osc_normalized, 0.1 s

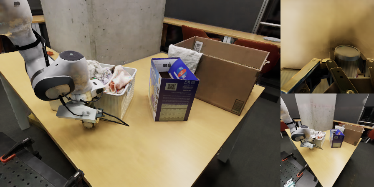R 562 48 18, 18 9 -98, -45 89 0, 41. Camera 166 -428 543, 74 43 -52, 53 -85 6

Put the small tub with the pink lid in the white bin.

[0.000, 0.000, 0.000, 0.000, 0.000, 0.000, 0.97]
